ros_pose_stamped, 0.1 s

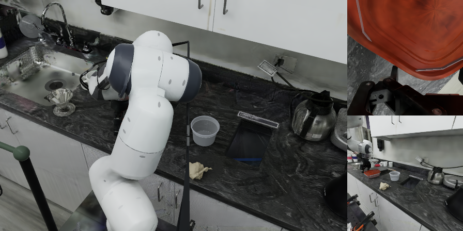R 381 307 40, -18 9 -98, -86 -51 11, 88. Camera -344 -322 986, 65 33 -68, 46 -89 0
pose: {position: {x: 0.3814, y: 0.3069, z: 0.0400}, orientation: {x: 0.862, y: -0.497, z: -0.100, w: 0.006}}
gripper: {position: 0.0879}

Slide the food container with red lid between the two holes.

pose: {position: {x: 0.3816, y: 0.3050, z: 0.0451}, orientation: {x: 0.863, y: -0.496, z: -0.096, w: -0.001}}
gripper: {position: 0.0882}
